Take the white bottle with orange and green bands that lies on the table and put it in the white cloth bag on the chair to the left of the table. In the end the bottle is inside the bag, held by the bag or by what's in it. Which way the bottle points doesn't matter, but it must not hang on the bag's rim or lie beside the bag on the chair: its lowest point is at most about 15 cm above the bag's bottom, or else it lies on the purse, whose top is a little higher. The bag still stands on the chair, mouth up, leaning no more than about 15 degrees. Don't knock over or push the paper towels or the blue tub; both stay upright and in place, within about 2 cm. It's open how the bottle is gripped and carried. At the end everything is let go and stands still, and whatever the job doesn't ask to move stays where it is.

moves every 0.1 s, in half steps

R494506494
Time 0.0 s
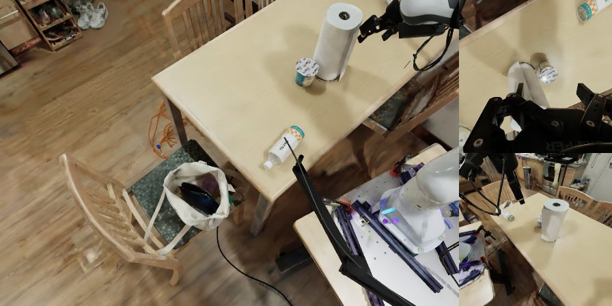C563 R613684444479596519405484474088e655595318

R488510489
R469526471500504500500
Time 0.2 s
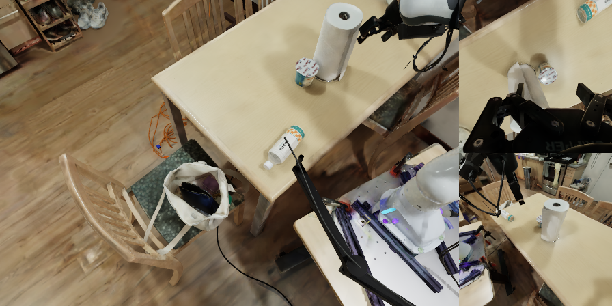C563 R612685443479596518405484474088e655595318

R450536458502508500500
R425554437506520498500
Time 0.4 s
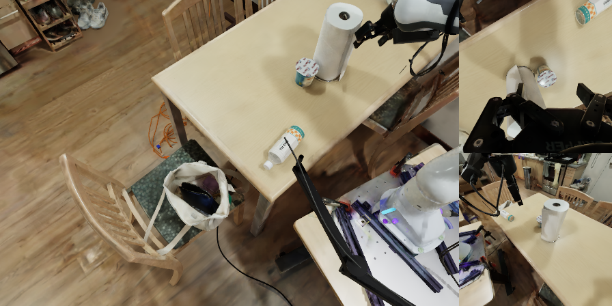C563 R609688441480596518404485476088e654595318

R411566420508532498500
R402576404512546494500
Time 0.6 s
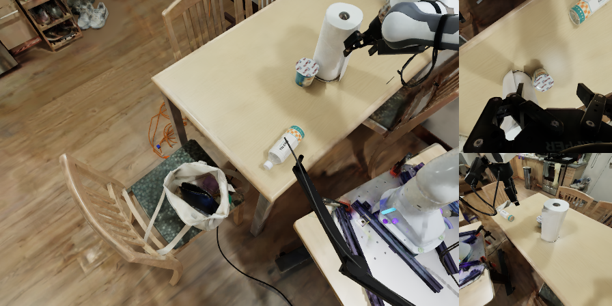C563 R601693435482596520402485484088e653595316

R404582398514554491500
R408582398514560489500
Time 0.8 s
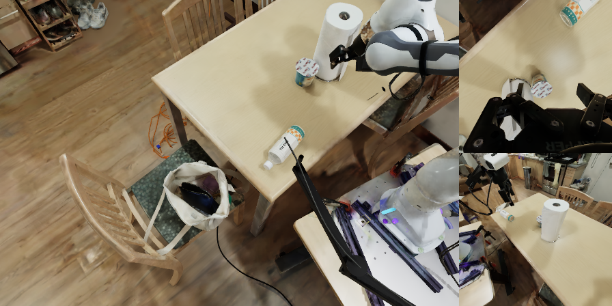C563 R592700427488596523401488497088e650596313

R414582401514562489500
R416580407513562487500
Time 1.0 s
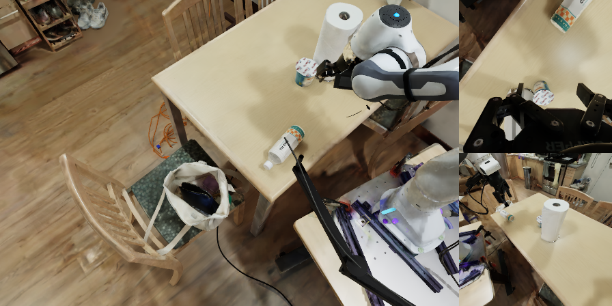C563 R584707418495596527401491512088e646596310

R414580411511564488500
R408580416509564488500
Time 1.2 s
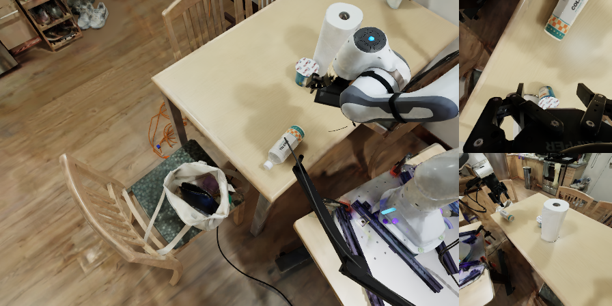C563 R578712410503595530404494527088e641597309

R403584418508564490500
R399580422504560490500
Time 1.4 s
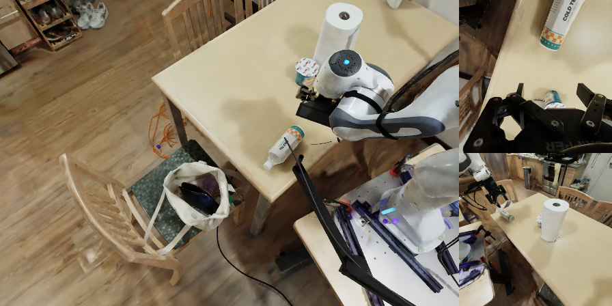C563 R571719402510594533409496541088e636597310

R395574424500558490500
R397566432496548494500
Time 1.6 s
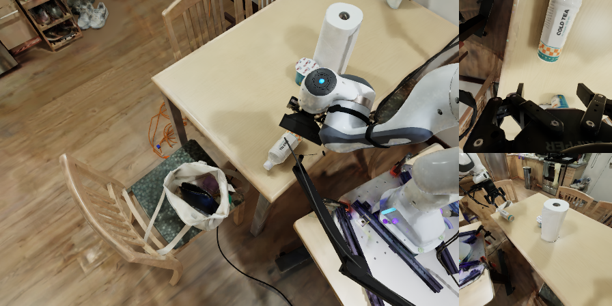C563 R565724396518593533415498553088e631597315

R399560436494538496500
R410552446492528500500
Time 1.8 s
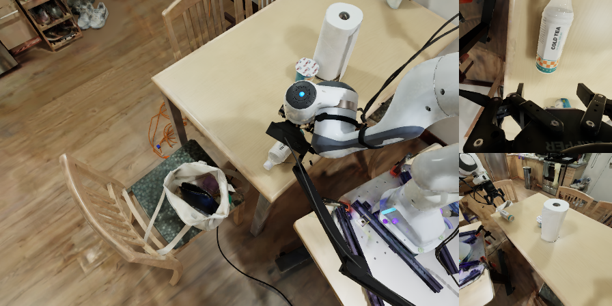C563 R559728391522592533419498559088e628596324

R416546449490520502500
R430540459490514502500
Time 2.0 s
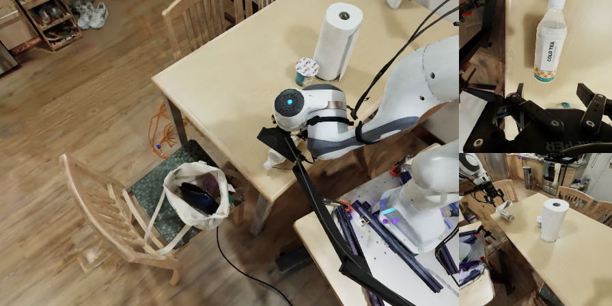C563 R554731387523592532422498562088e627597334

R440534464490510502500
R455526470492506500500
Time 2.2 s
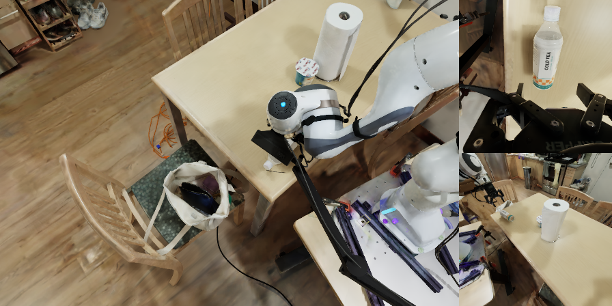C563 R550734385522593529423498564088e626598343

R465518475494504500500
R477510487
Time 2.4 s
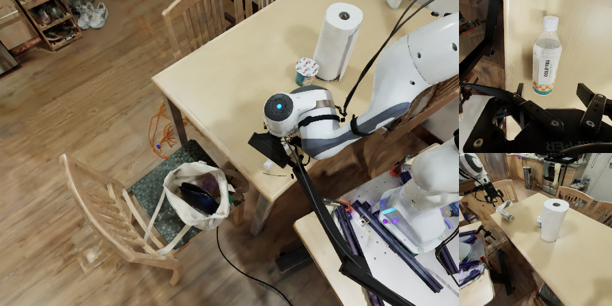C563 R548735383522594528423499564088e625599347

R486504497
R492500502
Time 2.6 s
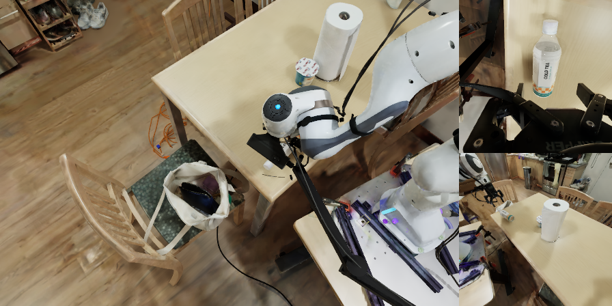C563 R547735382522594527423499564088e625599348

R494500502
R494500500
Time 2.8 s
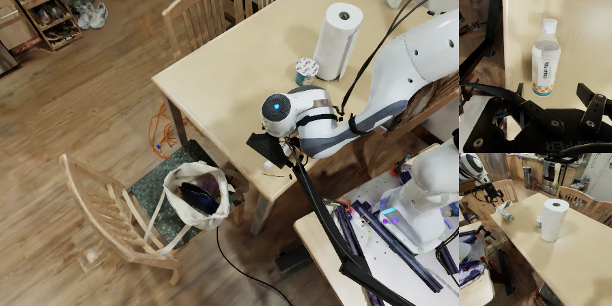C563 R547735383522594527424499565088e625600349

R496502500
hold
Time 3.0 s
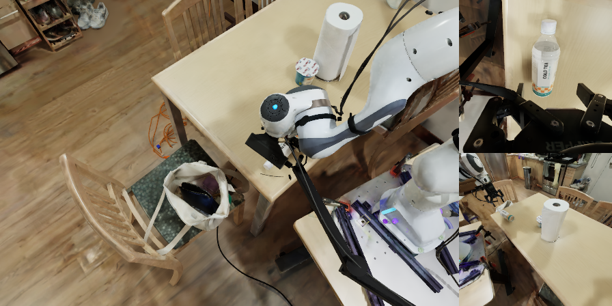C563 R547735383523593527424500565088e624600350

hold
hold
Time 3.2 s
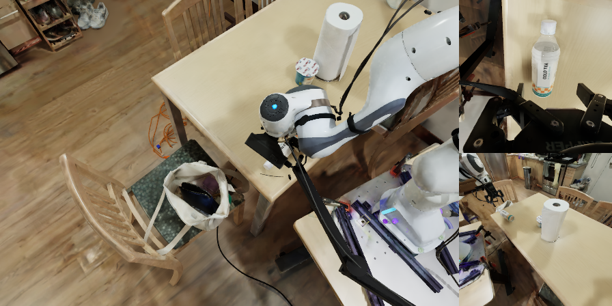C563 R547736383523594527424500565088e624600351

hold
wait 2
R498504506
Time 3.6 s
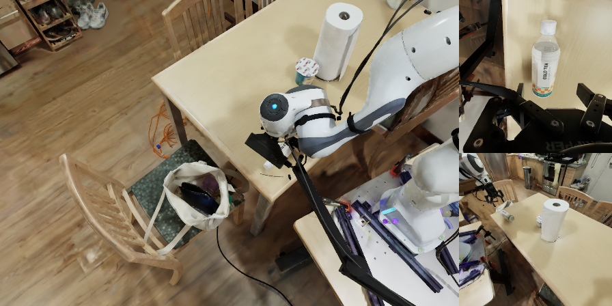C563 R547736383523594527424500565088e624600351

R496508512
R503526522
